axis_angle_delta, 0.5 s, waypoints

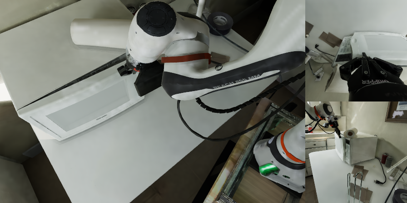R 579 142 301, 37 -13 -92, 34 94 1, 0. Camera 277 420 864, 28 -35 -89, -79 -61 0

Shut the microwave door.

position: 3.7 -1.7 0.0; rotation: -0.62 -0.78 -0.11 1.3
